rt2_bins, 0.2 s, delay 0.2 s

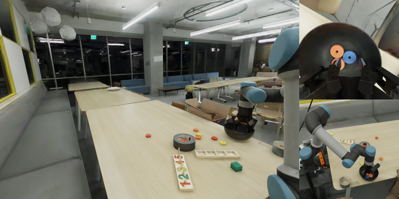R 375 -447 56, 0 1 -100, -99 -17 0, 41. Camera 195 563 477, 68 -69 -24, -72 -70 -3

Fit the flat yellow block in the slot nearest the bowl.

0 128 128 136 128 128 128 116
